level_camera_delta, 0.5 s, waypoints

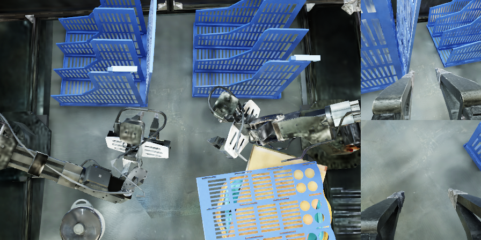R 93 925 167, -58 80 14, 49 21 85, 62. L -83 869 196, 21 42 89, 98 -9 -19, 29. Camera 1044, 0 98 21, 100 0 0

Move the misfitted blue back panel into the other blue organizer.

R502484501499500505500 L506456533523468485499
